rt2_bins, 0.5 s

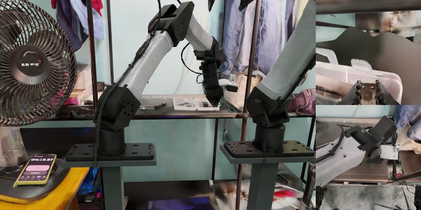R 222 -134 374, 69 2 -72, 2 -100 -1, 94. L 403 -179 22, 24 -26 -93, -97 2 -26, 17. Camera -471 102 251, 97 -4 -25, -4 -100 0

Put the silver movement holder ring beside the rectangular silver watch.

0 128 128 128 128 128 128 0 128 127 129 127 128 127 215
